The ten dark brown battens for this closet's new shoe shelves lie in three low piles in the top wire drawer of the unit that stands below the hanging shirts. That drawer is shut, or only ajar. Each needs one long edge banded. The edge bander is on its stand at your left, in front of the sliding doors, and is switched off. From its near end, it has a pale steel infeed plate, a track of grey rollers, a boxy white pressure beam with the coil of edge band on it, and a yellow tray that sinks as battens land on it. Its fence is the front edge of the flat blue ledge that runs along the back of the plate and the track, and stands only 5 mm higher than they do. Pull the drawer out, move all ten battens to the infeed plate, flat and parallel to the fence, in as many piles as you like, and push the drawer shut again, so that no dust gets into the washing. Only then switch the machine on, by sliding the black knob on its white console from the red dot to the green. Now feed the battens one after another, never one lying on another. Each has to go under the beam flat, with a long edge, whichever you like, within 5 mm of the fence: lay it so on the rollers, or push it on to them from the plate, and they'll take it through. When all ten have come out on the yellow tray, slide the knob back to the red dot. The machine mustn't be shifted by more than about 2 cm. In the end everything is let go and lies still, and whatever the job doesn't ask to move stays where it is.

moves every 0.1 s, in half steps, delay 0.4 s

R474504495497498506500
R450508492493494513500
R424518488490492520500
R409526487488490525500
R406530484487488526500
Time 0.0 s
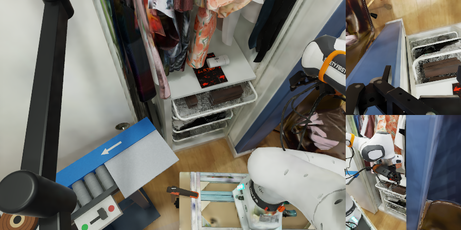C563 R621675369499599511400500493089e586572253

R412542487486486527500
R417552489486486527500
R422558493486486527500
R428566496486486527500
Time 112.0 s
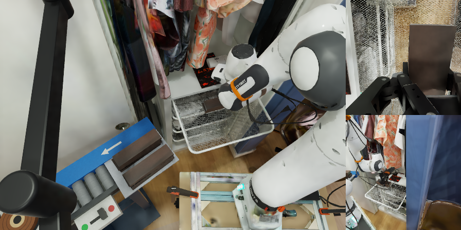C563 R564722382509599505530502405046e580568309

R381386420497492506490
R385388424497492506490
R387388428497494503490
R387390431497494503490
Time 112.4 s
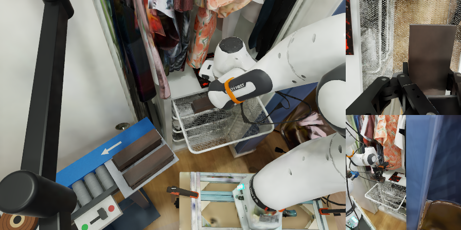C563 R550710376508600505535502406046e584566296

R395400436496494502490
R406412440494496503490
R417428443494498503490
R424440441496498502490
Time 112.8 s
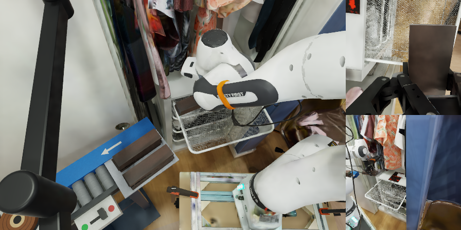C563 R532694367505600505542503409046e589565284

R427450435494498500490
R425458428494498500490
R426460427494498500490
R429468421494498500490
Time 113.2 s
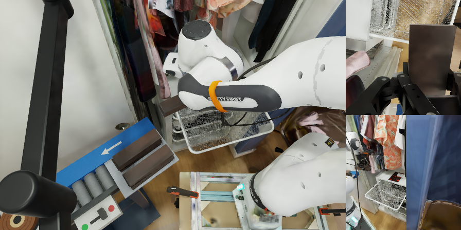C563 R516681360502600506548504412046e592565280

R430476417494498500490
R431482415494498500490
R431488412494498500490
R433492411494498500490
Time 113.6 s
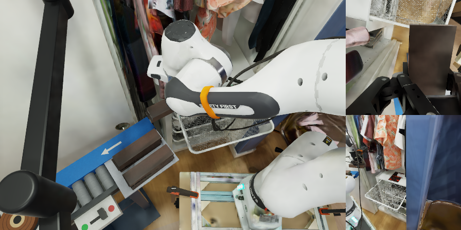C563 R505676352501600506552504415046e592565279

R433496411494498500490
R433496411494498500490
R431498412494498500490
R430498414494498500490
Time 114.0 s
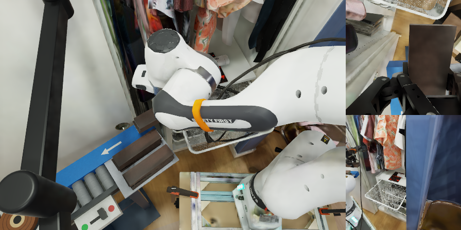C563 R496674343499600506556505417046e591565278

R433506422
R439516430494500500490
R454532447494502500490
R464544462494504500490
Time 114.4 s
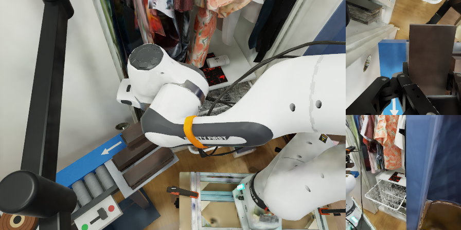C563 R487674331498600505560505420046e589565279

R476562473494506500490
R484576479496506502490
R491560483497506500490
R495540485499506501490
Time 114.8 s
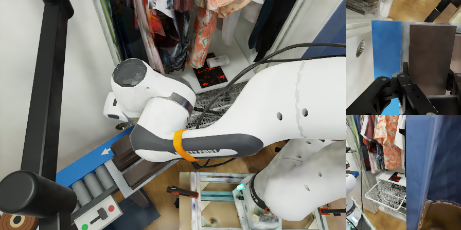C563 R480677323498600504563504422046e585565280

R498518487500506500490
R500504489501506501490
R500500489501506501490
R500500489501506501490
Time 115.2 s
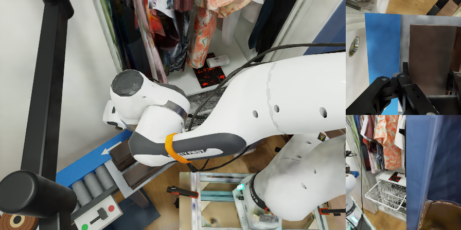C563 R478687321499600502563502422046e579565284

R501500490501506501522
R504500493501504501522
R506500497500502500522
R507500498501500499515
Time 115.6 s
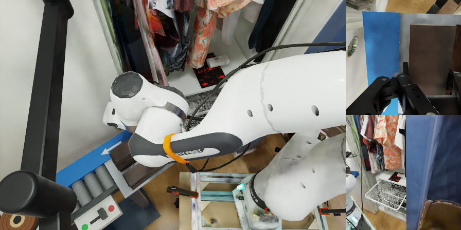C563 R477687321498600502562503421046e578565285

R507500498501500499506
R504502498
R504502498
hold
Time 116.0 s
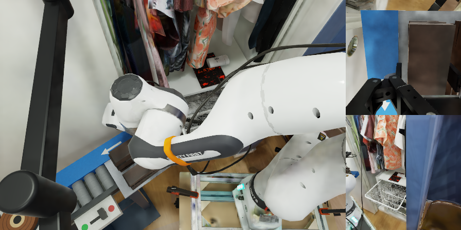C563 R477687320498600502560503420065e578565284

hold
hold
hold
hold
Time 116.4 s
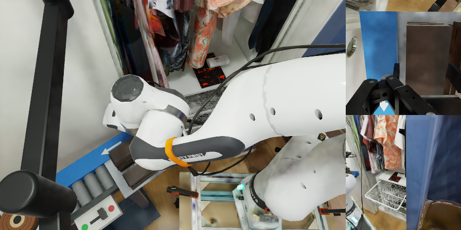C563 R478687320498600503560503420068e579565284

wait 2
R500480500
R500462500
R500442500
R501430499
R500402497494500497500
R498380496491500495500
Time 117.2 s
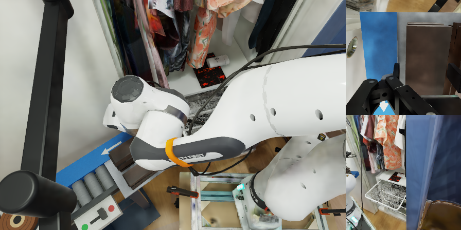C563 R478686320498600503561504420068e580565283

R497404494490500496500
R496438496489498498500
R497474494489496498500
R498494496489496498500
